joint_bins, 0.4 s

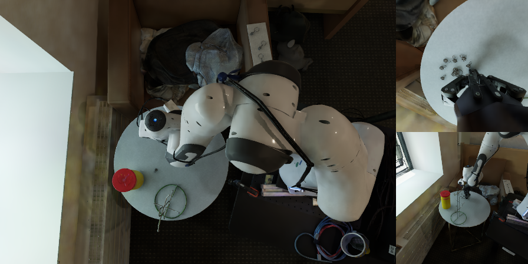R joints -6 44 5 -122 -12 165 -50, 535 8 -70, -1 1 -100, -84 54 1, 11. Camera 370 111 1011, 4 -15 -99, -96 -29 0

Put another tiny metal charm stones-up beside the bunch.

128 128 128 128 128 128 128 1
